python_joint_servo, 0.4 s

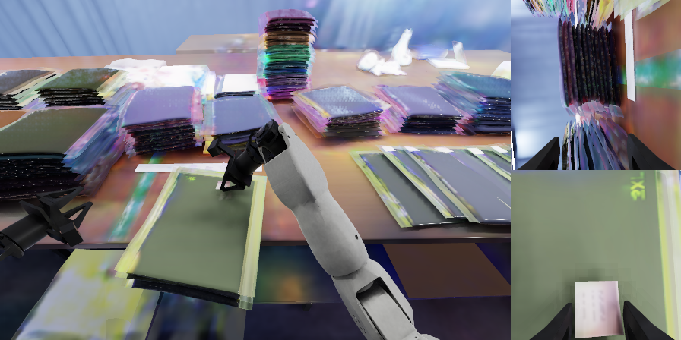R joints -35 0 29 94 50 -55 99, 576 149 93, 5 64 -77, 99 -14 -5, 37. L joints 8 114 -51 -115 0 -7 -38, 497 502 127, 93 -34 -17, -15 6 -99, 49. Torso joints -355. Base. Head 0 44. Camera 158 56 532, 73 1 -68, 0 -100 -2
right.servo_j([-0.609, 0.007, 0.504, 1.644, 0.868, -0.952, 1.734])
right.gripper.move(0.037)
left.servo_j([0.139, 1.982, -0.884, -2.005, 0.003, -0.130, -0.659])
left.gripper.move(0.049)
torso.move(-0.355)
base.move(0.000, 0.000, 0.000)
head.move(0.000, 0.766)

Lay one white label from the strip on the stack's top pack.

right.servo_j([-0.523, 0.059, 0.540, 1.697, 0.941, -0.952, 1.734])
right.gripper.move(0.025)
left.servo_j([0.121, 1.944, -0.888, -1.988, -0.021, -0.117, -0.667])
left.gripper.move(0.050)
torso.move(-0.336)
head.move(0.000, 0.764)
